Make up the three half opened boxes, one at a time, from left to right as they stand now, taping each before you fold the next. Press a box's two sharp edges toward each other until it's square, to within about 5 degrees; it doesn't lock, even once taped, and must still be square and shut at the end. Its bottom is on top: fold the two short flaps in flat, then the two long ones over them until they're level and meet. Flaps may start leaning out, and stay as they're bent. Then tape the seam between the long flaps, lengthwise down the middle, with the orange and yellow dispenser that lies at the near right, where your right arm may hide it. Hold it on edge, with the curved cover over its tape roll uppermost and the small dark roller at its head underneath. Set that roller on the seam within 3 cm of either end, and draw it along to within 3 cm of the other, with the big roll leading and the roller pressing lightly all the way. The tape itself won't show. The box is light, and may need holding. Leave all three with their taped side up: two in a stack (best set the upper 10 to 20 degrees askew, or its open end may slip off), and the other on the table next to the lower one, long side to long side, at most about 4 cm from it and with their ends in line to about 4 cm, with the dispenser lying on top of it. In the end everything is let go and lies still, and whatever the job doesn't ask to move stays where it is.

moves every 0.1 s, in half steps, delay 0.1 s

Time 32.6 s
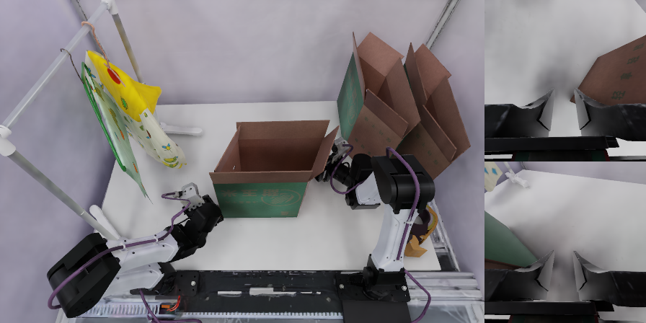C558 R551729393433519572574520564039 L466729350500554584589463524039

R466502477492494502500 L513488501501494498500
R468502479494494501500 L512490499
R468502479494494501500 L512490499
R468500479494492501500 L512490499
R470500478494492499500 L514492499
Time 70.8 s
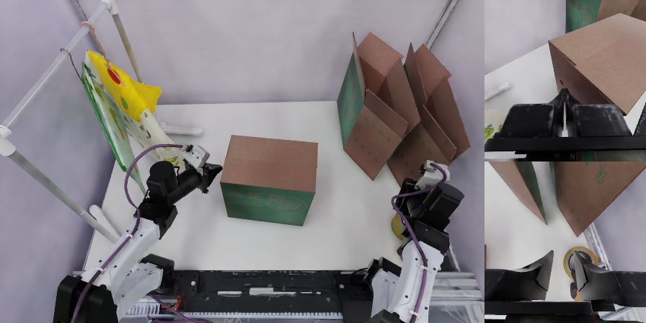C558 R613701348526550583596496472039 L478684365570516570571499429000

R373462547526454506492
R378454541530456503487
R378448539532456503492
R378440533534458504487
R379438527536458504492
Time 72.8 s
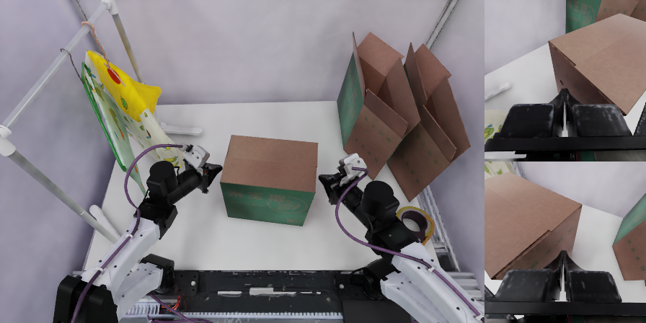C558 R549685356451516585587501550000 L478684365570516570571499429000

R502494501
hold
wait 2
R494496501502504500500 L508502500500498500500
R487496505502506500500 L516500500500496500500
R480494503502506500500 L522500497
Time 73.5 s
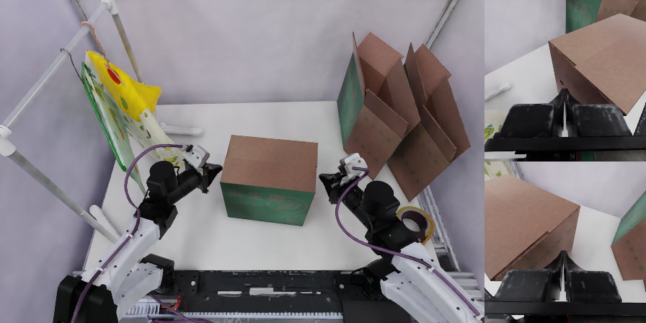C558 R549684356452515586587500549000 L478684365569516570571500430000

R476494502 L527500492
R477490497500502500500 L526496488
R474486494500500502500 L525492484500500498500
R484492494496500501500 L517506484494500499500
R487506491491498498500 L513518478488504501500
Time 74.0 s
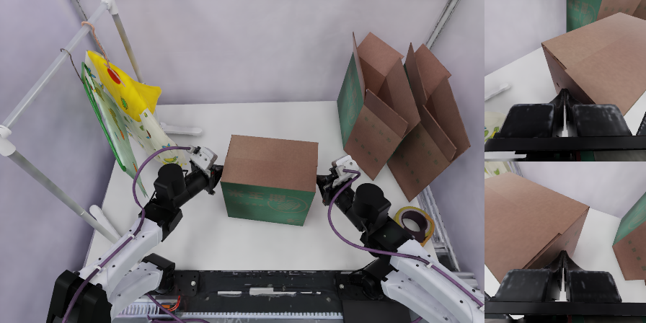C558 R545685356454516587588498547000 L481685364567516572573502432000

R482472492494492501500 L515486478490508500500
R476438493499488504500 L518452479493510498500
R469402509506484509500 L522418497501512494500
R463376525515480513500 L528394514510514489500
R465408550511482512500 L529428536506514492500
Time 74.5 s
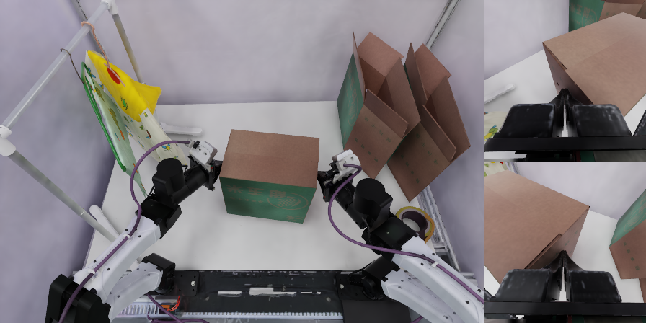C558 R545678357455515588589498546000 L481676366566515574574503433000

R464446564508480506500 L529474553499514496500
R468480573503480503500 L528510559493516498500
R467486578503478503500 L529512563493516498500
R468470580508478506500 L532492564501518496500
R468450582514480509500 L532472566507516494500
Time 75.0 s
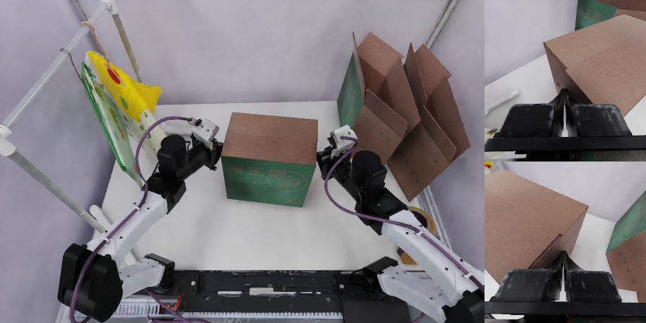C558 R546678374457521588590500544000 L482676382564520575576500435000

R469448584516480508500 L531470569509516494500
R467454584514480507500 L530478567507516494500
R468460582514480507500 L532482564505516495500
R467462584512480505500 L532484566505516495500
R469464586512478505500 L534484566503518495500
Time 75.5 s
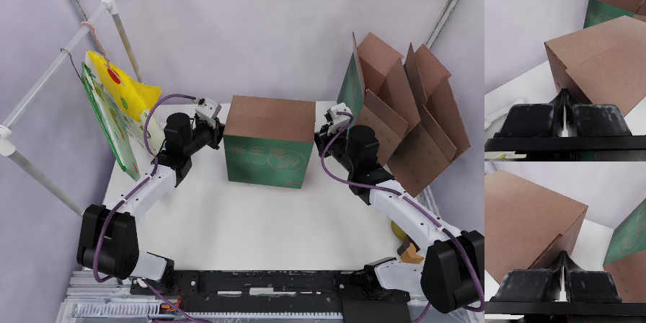C558 R547678390457521588590500544000 L483676397562519576577499437000

R467462584512478505500 L534484564503518495500
R467464584512478505500 L536484565505518495500
R466466582512480505500 L536488563503518497500
R466466580512480505500 L538488563503518497500
R466464582514480505500 L538486563505518497500
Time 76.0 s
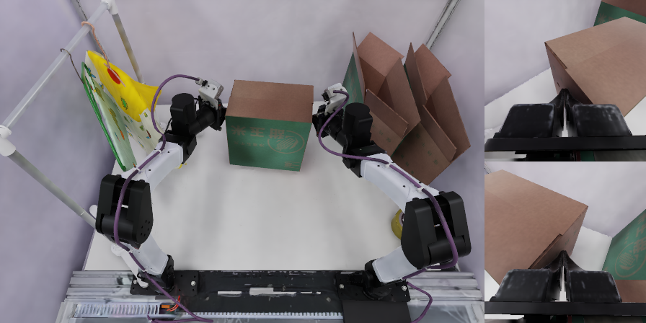C558 R547678408457521588590501544000 L483676415561518577578499438000

R466462582515480505500 L537486561507518496500
R466462580518480506500 L538488557507518494500
R465484553514482505500 L538512530503518495500
R465506525511482504500 L538532505501518496500
R464516503509480504500 L537540483500518498500
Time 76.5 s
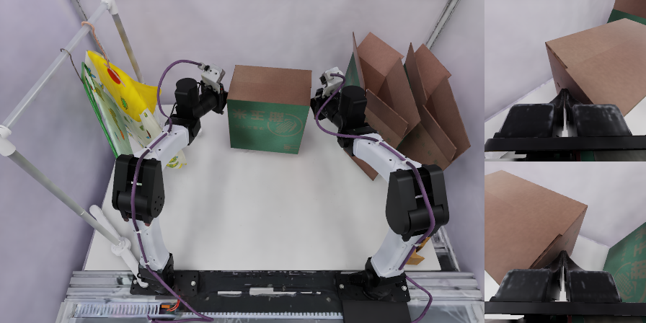C558 R548679424457518588590500544000 L484676431561515578579501439000

R464516496509480504500 L536538477501520496500
R465530490505480503500 L535548473497520497500
R463544484500480502500 L534556471495520497500
R461536483500480502500 L538546468494520499500
R459520483501478504500 L540532468496522499500
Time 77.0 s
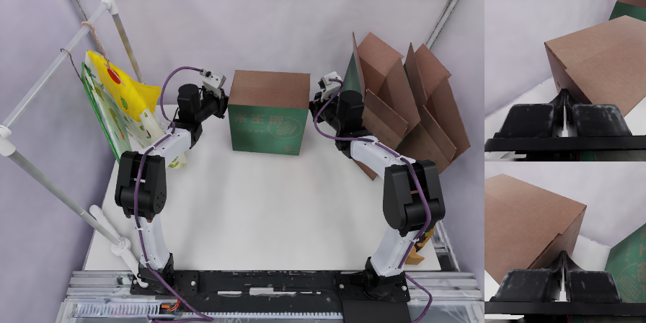C558 R548684425457517589590500544000 L484683431561516578579501438000

R472504488503478503500 L525516474498522499500
R487504489503478503500 L513514478497522497500
R498506490503478503500 L502514481497520497500
R504506491500482502500 L495514487497518497500
R506510492500484502500 L491514490498514499500
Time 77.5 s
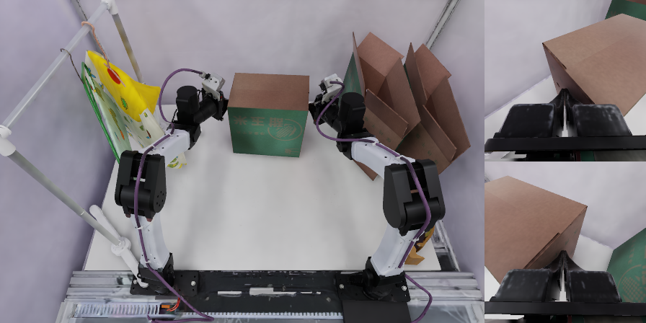C558 R548684424453516587588500548000 L484684430564516575576500435000

R511512495498490500500 L490514492498510499500
R512514497498492500500 L483516498496506501500
R514516497 L484514500
R516518498 L484514500
R518518500498496499500 L484514502498504500500
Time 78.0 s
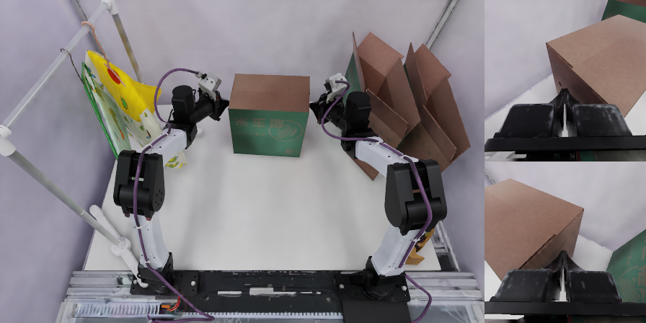C558 R550683424450514585586501551000 L481684430567515573574499433000

R516518498 L488510501
R510518498 L494510499
R503518497 L498506499
R501520496 L501504496
R501518496 L501504496
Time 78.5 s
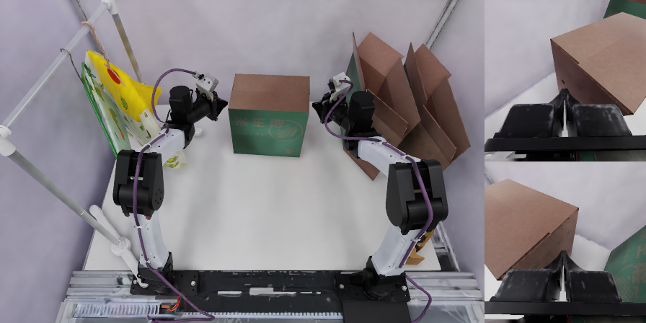C558 R552683424450514585586501550000 L479685431567515573574499433000

R501520496 L501504498
R501518496 L500504498
R501518498 L500504498
R500514498
R500506500
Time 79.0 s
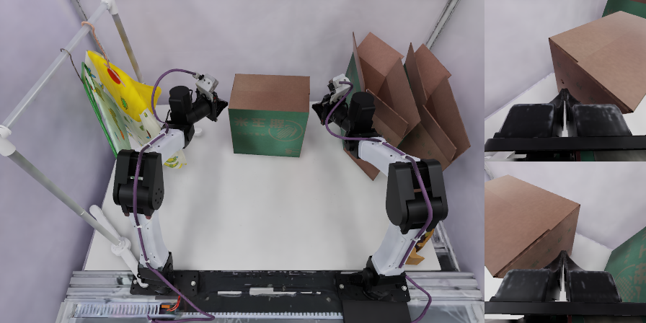C558 R552685424448515584585501552000 L480686431568515572573499431000

hold
hold
hold
R535514494487518489514 L464516504489474507514
R571530489474534477506 L426530507480448513506
R570484483474546469510 L429532470474432519508
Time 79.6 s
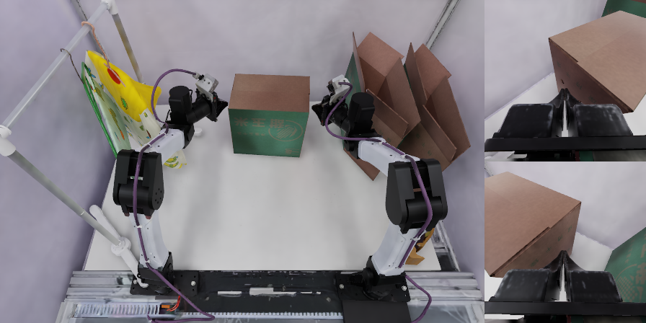C558 R553687424450518585586501551005 L479686431566516573574499433005

R557418478480550466500 L445526425470426520500
R540346480493546469513 L464516377473434517509
R531300484502542473509 L482506356478444511507
R544314477500542475513 L482522348479452507509
R563348471492544477508 L474542348479454505505
